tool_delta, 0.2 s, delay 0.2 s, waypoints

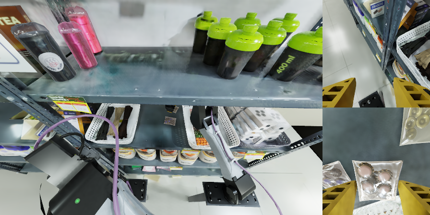R 72 561 490, 2 100 0, 46 -1 89, 55. L -293 386 107, -68 64 34, 49 6 87, 48. Camera 603, -1 75 66, 100 1 0

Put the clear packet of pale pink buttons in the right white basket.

R518495474465490508498 L500499500501500499501
